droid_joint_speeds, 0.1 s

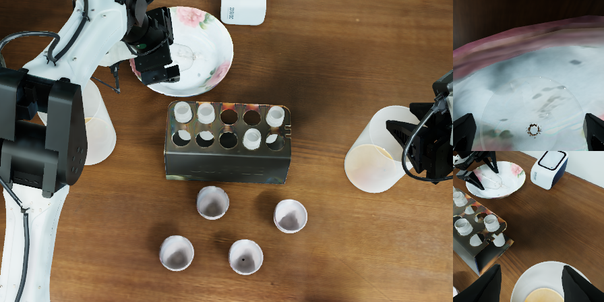R joints -31 73 55 -40 -54 -49, 319 -273 229, 67 55 -49, 62 -79 -4, 44. L joints -14 143 123 -53 17 -115, 526 79 43, 20 -34 -92, 97 18 15, 80. Camera 4 3 856, 38 -4 -92, 1 -100 4

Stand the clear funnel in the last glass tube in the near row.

[0.00, 0.00, 0.00, 0.00, 0.00, 0.00, 0.55, 0.00, 0.00, 0.00, 0.00, 0.00, 0.00, 0.20]
